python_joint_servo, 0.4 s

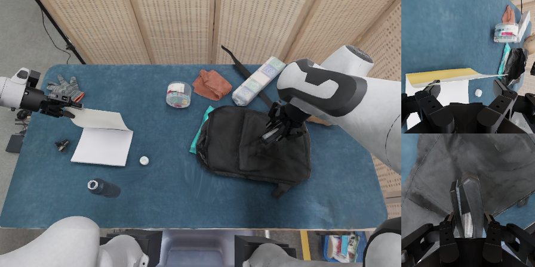R joints 15 1 -21 -139 19 125 -9, 429 -252 154, -19 29 -94, -83 -55 0, 43. L joints -91 -38 125 -115 -10 114 -10, 476 452 148, 7 -71 -70, 5 -70 72, 85. Camera 138 -18 841, 37 3 -93, 5 -100 -1
right.servo_j([0.255, 0.025, -0.374, -2.420, 0.334, 2.184, -0.150])
right.gripper.move(0.043)
left.servo_j([-1.591, -0.658, 2.181, -2.011, -0.171, 1.997, -0.179])
left.gripper.move(0.085)

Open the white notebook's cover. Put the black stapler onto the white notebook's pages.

right.gripper.move(0.003)
left.servo_j([-1.633, -0.685, 2.197, -1.966, -0.157, 1.990, -0.204])
